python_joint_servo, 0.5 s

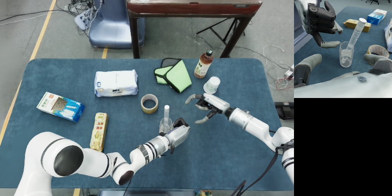R joints 28 -87 60 -46 -10 -48 -54, 448 -218 183, -32 86 -40, 94 35 1, 81, tips -6 80 139, -10 149 145, -19 82 91, -37 86 78, -52 84 64. L joints -110 -96 2 -90 20 47 102, 399 -121 159, 71 19 -68, 24 -97 -3, 44, tips -32 88 125, -30 125 156, -7 82 92, 3 93 75, 22 93 73. Camera 201 -33 895, 41 1 -91, 0 -100 -1
right.servo_j([0.481, -1.520, 1.052, -0.803, -0.182, -0.842, -0.936])
right.gripper.move(0.081)
right.move_thumb(-0.006, 0.080, 0.139)
right.move_index(-0.010, 0.149, 0.145)
right.move_middle(-0.019, 0.082, 0.091)
right.move_ring(-0.037, 0.086, 0.078)
right.move_little(-0.052, 0.084, 0.064)
left.servo_j([-1.914, -1.675, 0.040, -1.573, 0.354, 0.824, 1.773])
left.gripper.move(0.044)
left.move_thumb(-0.032, 0.088, 0.125)
left.move_index(-0.030, 0.125, 0.156)
left.move_middle(-0.007, 0.082, 0.092)
left.move_ring(0.003, 0.093, 0.075)
left.move_little(0.022, 0.093, 0.073)

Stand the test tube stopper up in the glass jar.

right.gripper.move(0.086)
right.move_thumb(-0.006, 0.081, 0.139)
right.move_index(-0.010, 0.148, 0.145)
left.servo_j([-2.037, -1.623, -0.001, -1.754, 0.183, 0.949, 1.842])
left.gripper.move(0.050)
left.move_index(-0.030, 0.124, 0.156)
